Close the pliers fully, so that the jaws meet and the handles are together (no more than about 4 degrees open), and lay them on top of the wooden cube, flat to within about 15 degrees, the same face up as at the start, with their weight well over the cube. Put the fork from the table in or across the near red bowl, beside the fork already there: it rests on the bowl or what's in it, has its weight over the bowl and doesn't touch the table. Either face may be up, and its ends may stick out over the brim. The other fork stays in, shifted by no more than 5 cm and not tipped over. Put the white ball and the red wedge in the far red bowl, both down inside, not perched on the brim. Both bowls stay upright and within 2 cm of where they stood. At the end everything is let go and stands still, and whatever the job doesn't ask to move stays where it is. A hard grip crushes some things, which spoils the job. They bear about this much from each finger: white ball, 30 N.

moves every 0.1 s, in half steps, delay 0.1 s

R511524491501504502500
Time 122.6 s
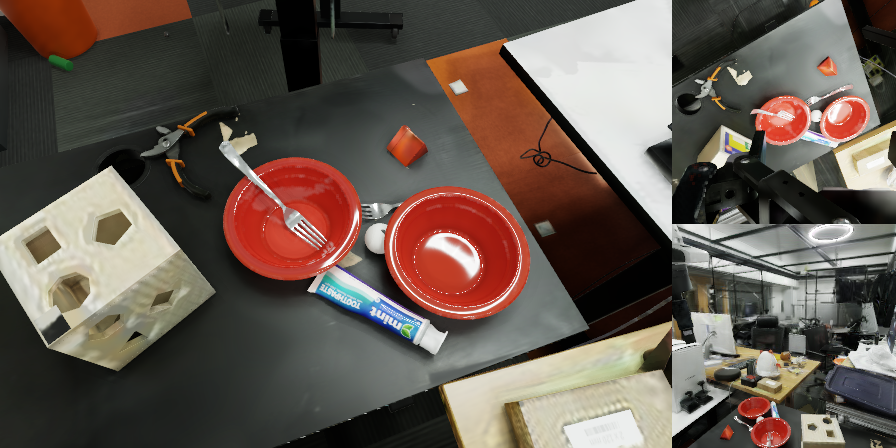C563 R477506386517597482597480486088e477431517

R522548483504510502500
R533570474504514502500
R543582470507518502500
R544586469507518502500
R544586469508520501500
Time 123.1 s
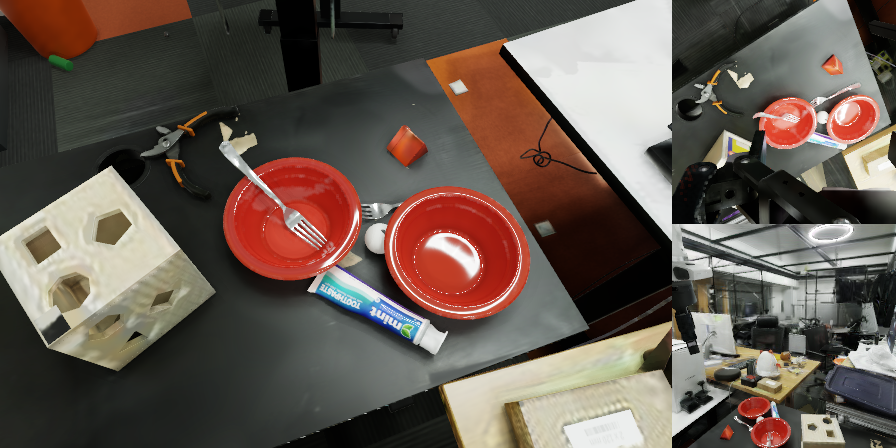C563 R480515382515597482596482480088e477427512

R544584469507520499500
R545582466507520499500
R545582466507520499495
R545584466507520499495
R546584467508520501495
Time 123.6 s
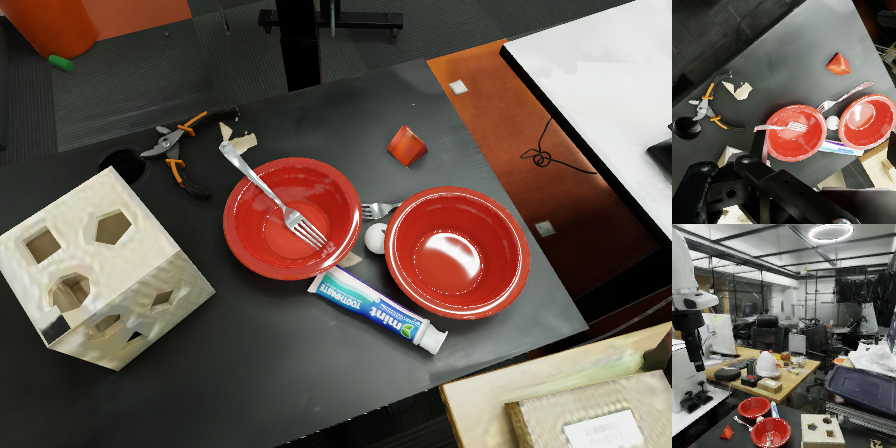C563 R487531377512598484594484469085e478420497

R546586467508520501500
R547586466508520501500
R548584463507520499500
R549582459507520499500
R548582458507520499500
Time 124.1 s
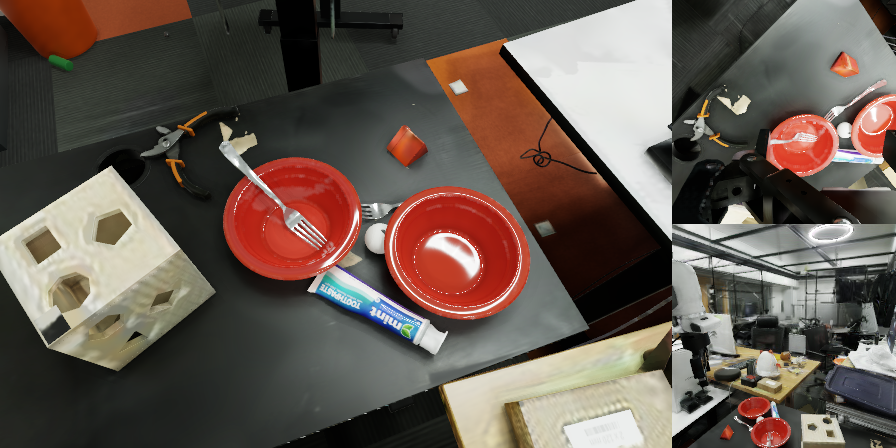C563 R494546373508599486590487459082e480415477

R548584458507520499489
R544586456508520501489
R540586457508520501492
R538588456508520501500
R540588454508520501500
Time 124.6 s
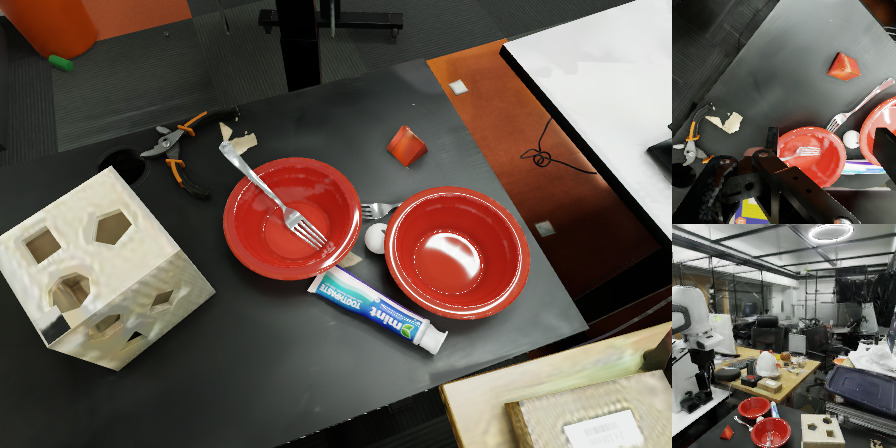C563 R502561368506599489585489449071e482416455

R541588456507520499500
R544588456507520499500
R541590456507520499500
R538590456507520502500
R541590456507520502500
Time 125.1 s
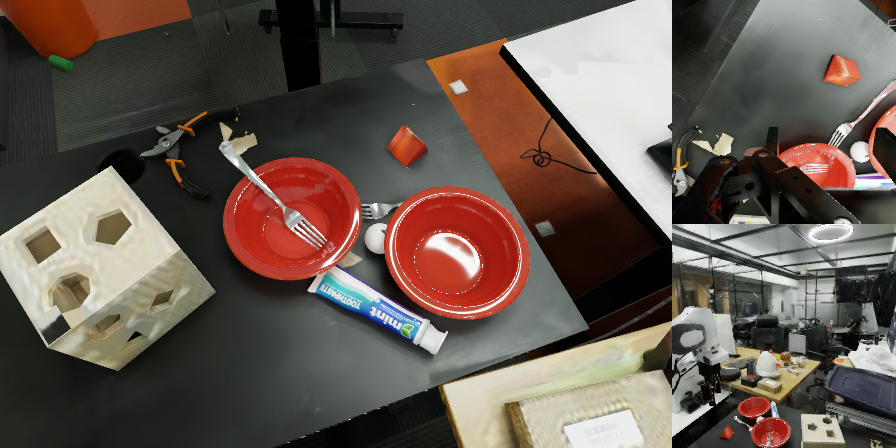C563 R509576362504600492579492439071e481422433

R541590456505520503500
R541590456505520503500
R538592456505518503500
R537592454505518503500
R535592455504518505500
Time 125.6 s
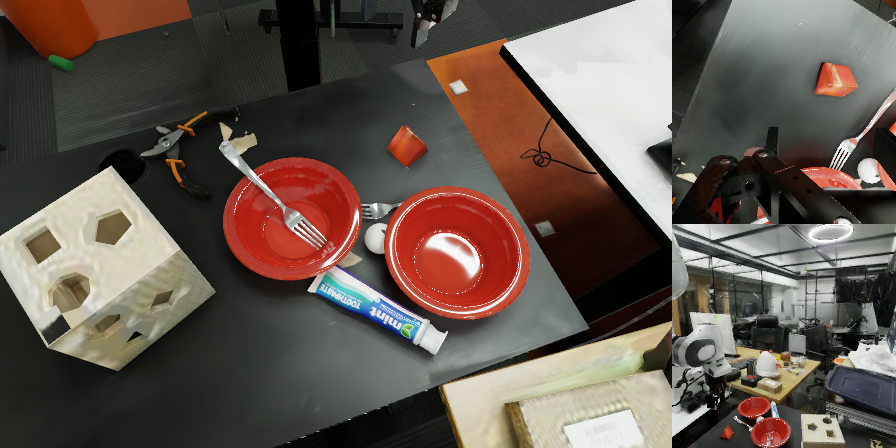C563 R516591357503600496572495431071e487433417

R535592455504518505500
R525568465504514505500
R523562466504514505500
R520554469503514503500
R519552470504516505500
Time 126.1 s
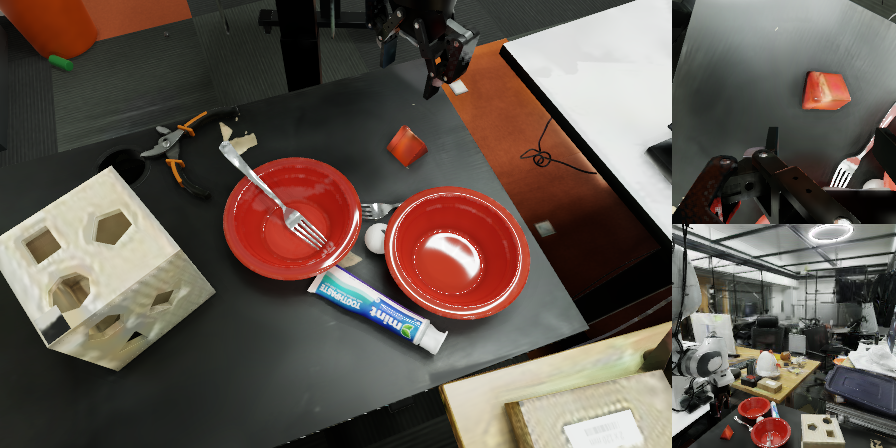C563 R522604352502600498566498425071e494444407

R513538478503512503500
R510536484503510503500
R507532486503508503500
R504530489503506503500
R504528489501506504500
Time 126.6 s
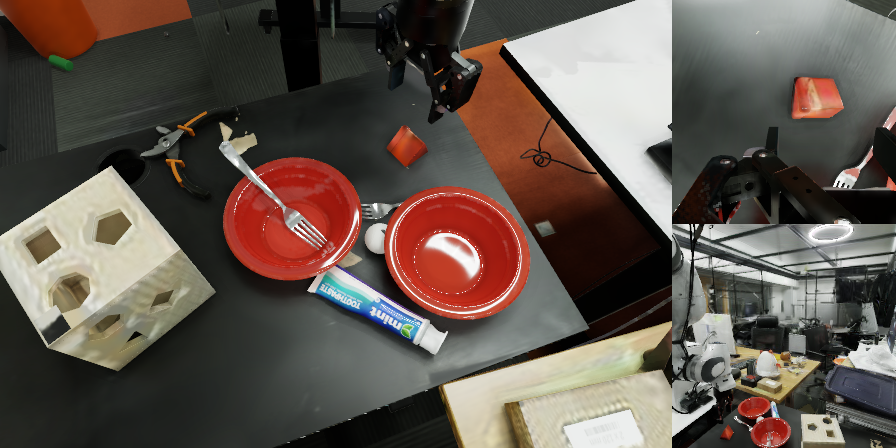C563 R524611349502600499563498422071e496450403

R504526489501506504500
R505524490501506504500
R505522490503506503500
R503520492503506503500
R501514492501506502500
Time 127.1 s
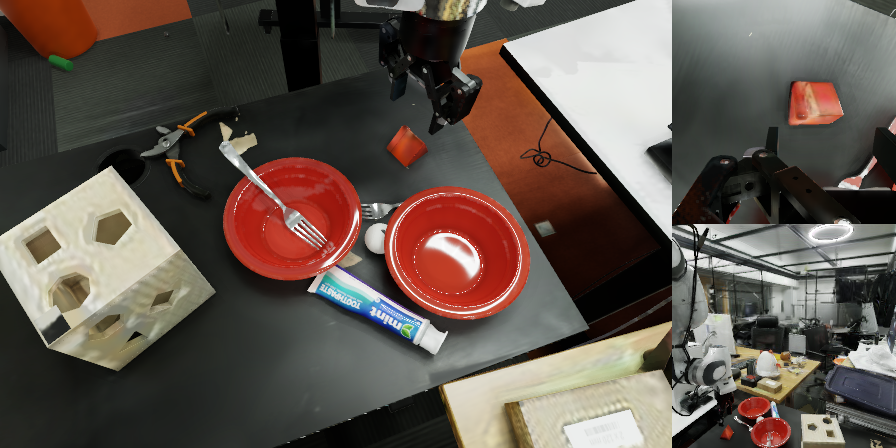C563 R525615349501600500562499421071e498454401

R499510493
R499506496
R499502496
R499502496
R499502496
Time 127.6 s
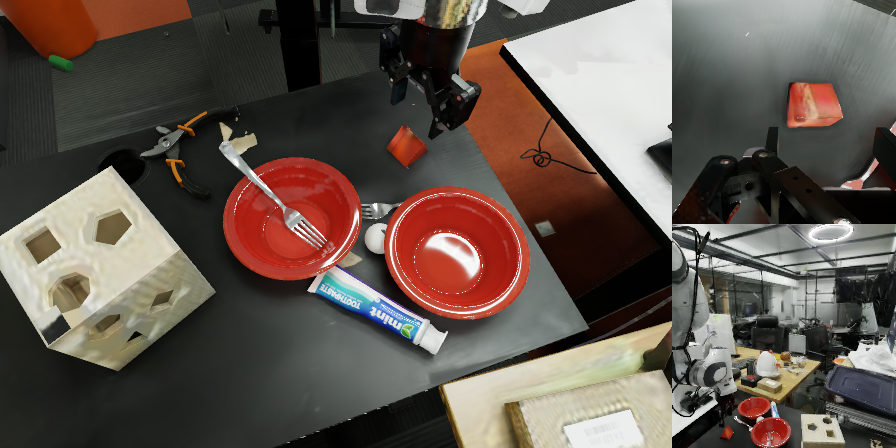C563 R526616348501600500561499421071e499455400

hold
hold
hold
hold
hold
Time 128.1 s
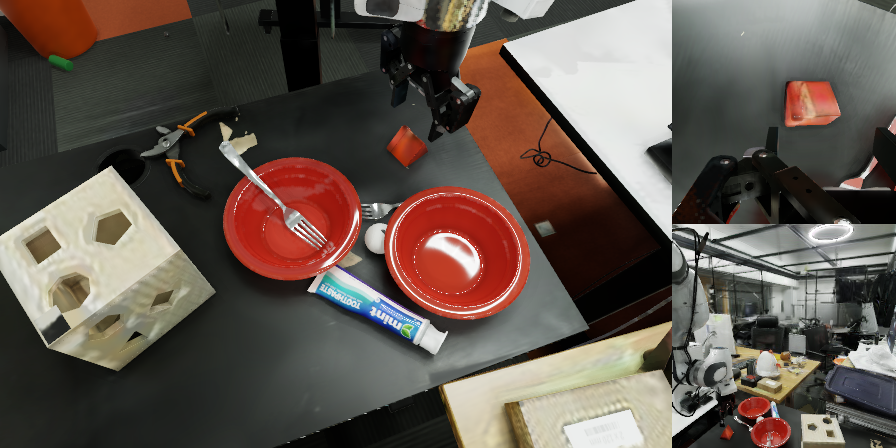C563 R526617347501600500560499420071e499456400

hold
hold
hold
hold
R498526501501496502500
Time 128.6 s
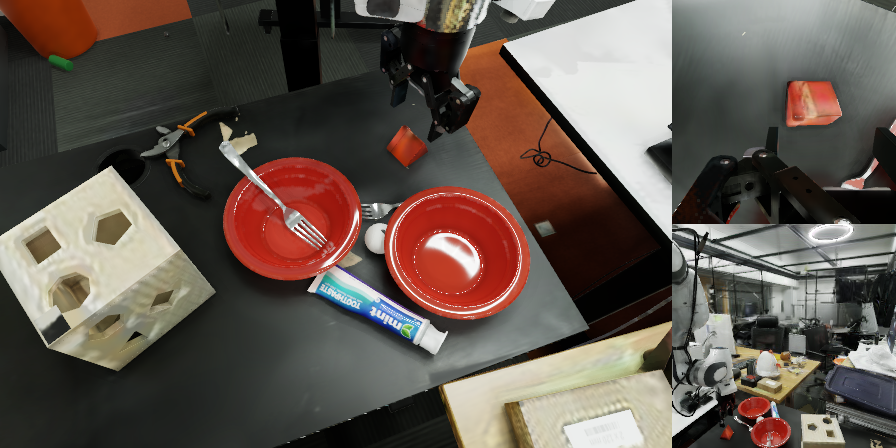C563 R525617348500600500560500420071e500457400

R497554503501492502500
R498580501500492503500
R499596498498492501500
R502588493497492500500
R504576489496494498500
R505548488495494497500
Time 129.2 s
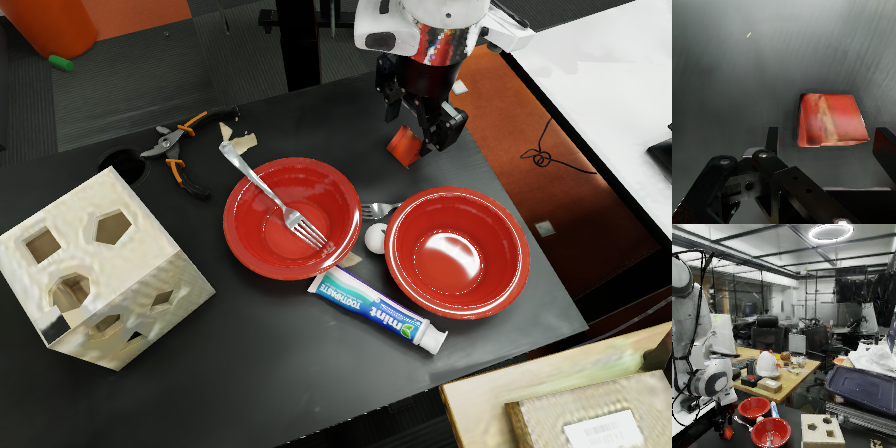C563 R524629350498600503561503421071e502465396

R505526485495496497500
R505510488495496497460
R505502490496496495460
R503500492497496497460
R503500495497496497460
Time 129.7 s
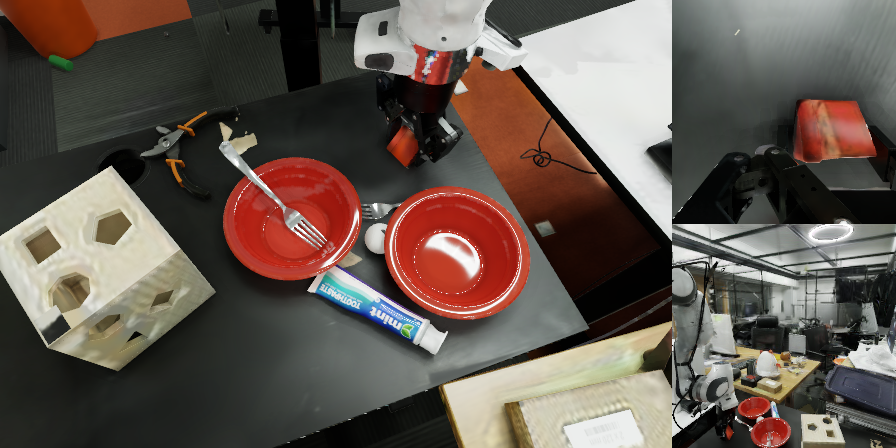C563 R525634348498600502561503421054e503470395

R503500497497496497460
R502502499497496497460
R498470501499496498460
R498440504500498500460
R497410505
